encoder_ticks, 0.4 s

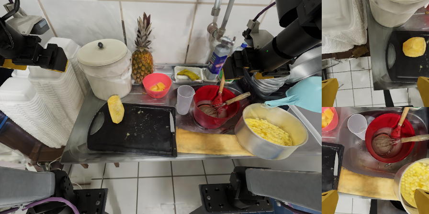R joints -5 70 84 -78 -5 -7, 258 -260 279, 46 4 -89, 6 -100 -2, 87. L joints 13 77 93 -82 7 16, 274 296 292, 43 -2 -90, -7 -100 -2, 93. Camera -80 7 532, 66 -6 -75, -5 -100 4
1990,2841,3007,1164,1994,1966,87,2200,2922,3111,1117,2126,2234,93

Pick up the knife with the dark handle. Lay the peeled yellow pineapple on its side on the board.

2136,2734,2840,1282,2088,2115,79,2197,2919,3066,1157,2200,2356,93
